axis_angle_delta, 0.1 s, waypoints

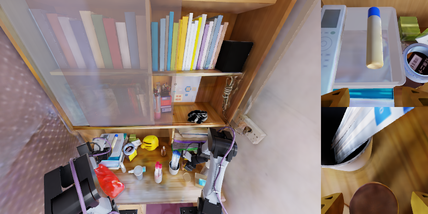R 308 -209 88, 23 55 -80, 93 -35 3, 55. L 330 351 253, 81 -1 -59, 1 -100 3, 41. Camera -95 13 896, 82 -5 -57, -4 -100 2

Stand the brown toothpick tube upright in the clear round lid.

right position: -0.2 0.1 -0.7; rotation: 0.34 0.65 -0.68 2.2; gripper: 5.6
left position: 0.0 0.0 0.0; rotation: -0.97 0.23 0.07 0.6; gripper: 4.2
